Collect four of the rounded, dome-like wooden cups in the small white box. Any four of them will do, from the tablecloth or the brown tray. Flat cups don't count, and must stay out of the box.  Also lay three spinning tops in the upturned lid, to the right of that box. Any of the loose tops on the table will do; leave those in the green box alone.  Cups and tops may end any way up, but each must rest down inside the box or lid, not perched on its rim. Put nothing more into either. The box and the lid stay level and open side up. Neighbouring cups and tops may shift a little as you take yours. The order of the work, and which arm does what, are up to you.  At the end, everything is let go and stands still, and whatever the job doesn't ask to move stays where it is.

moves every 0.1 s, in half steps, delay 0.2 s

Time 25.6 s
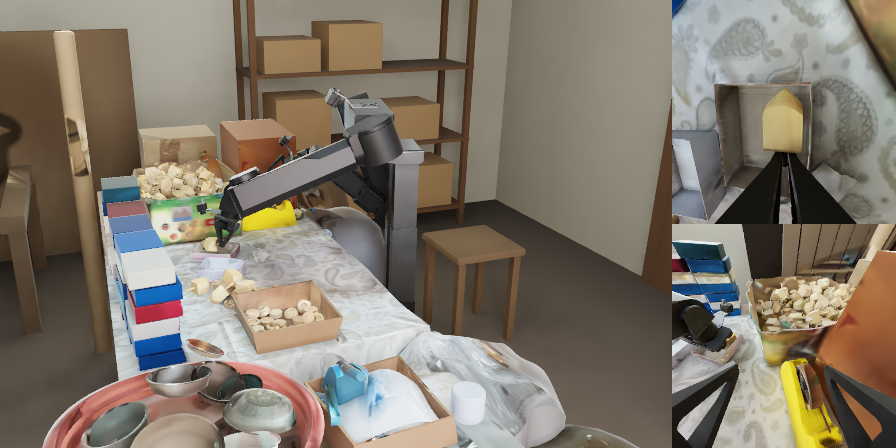C520 R443656793408537491490497599100e543690817 L411699740473596489515516598006e441628682

hold
L498498502502498500514
L496496504502498500509
L498498504500498500505
hold
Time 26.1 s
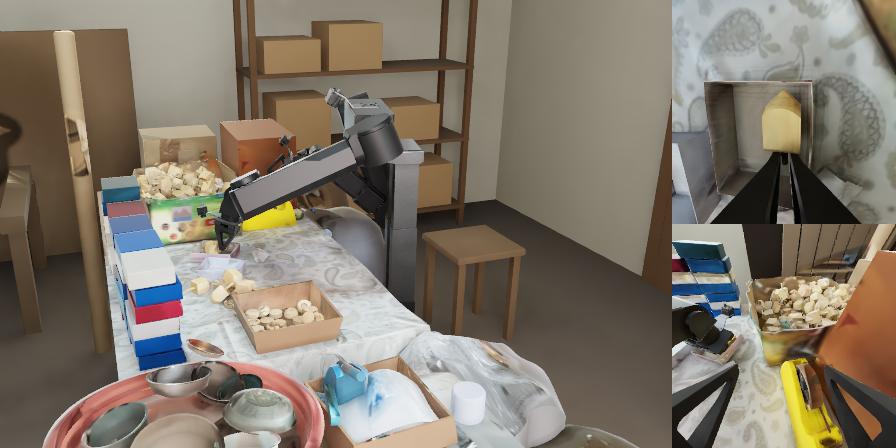C520 R443656793408537491490497599100e543690817 L411700740473596489515515598016e441630682

hold
hold
L498478498
L498456498
L496430500e491454489
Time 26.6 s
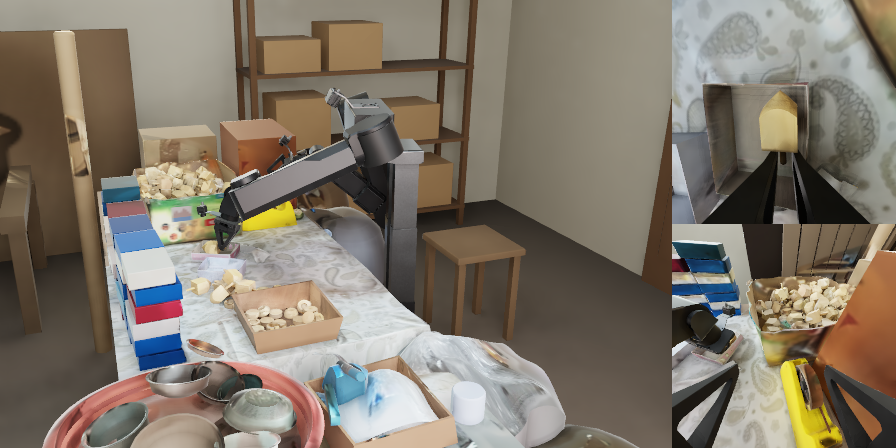C520 R443656793408537491490497599100e543690817 L411700740473596489514515598015e440628682

L502418500e489446487
L508422497504506498500
L509422487504508496500
L510432463503506494500
L517440453503508494500
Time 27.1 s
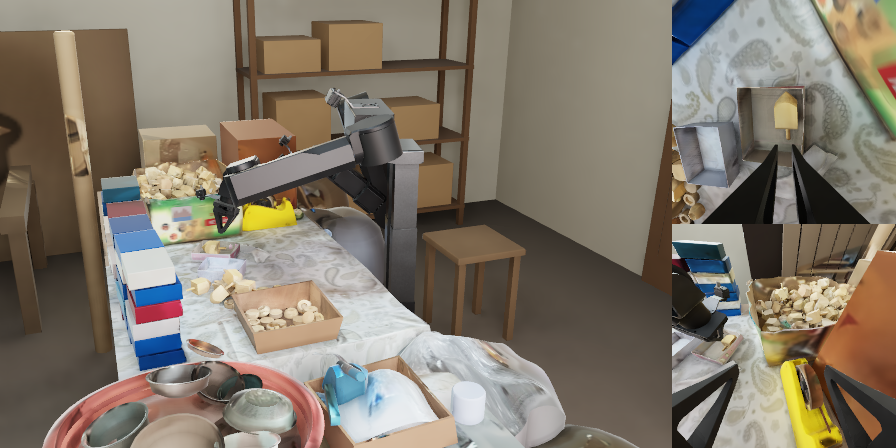C520 R443656793408537491490497599100e543690817 L412683740474596490516515598015e439618679

L524458442503508494505
L528470436503508494505e521458426
L531484431503506492513e525464424
L525484428500508496511
L531496427501506492516
